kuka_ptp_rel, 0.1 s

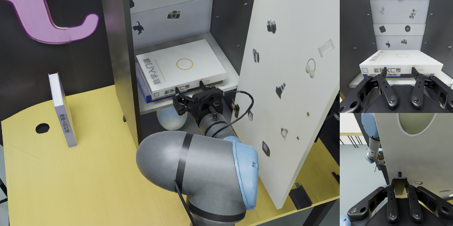R joints -78 -56 -123 -77 144 -74, 268 -223 557, -2 82 -57, 100 3 0, 33. L joints -123 -128 -110 48 123 -6, 601 -7 391, 99 2 -14, 2 -100 0, 76. Camera -190 322 1307, 60 -20 -77, -32 -95 0

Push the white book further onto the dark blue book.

R: GRIP(0.0)
L: PTP_REL {A1 0.29, A2 -0.27, A3 0.58, A4 -0.28, A5 -0.28, A6 0.06}
L: GRIP(75.6)
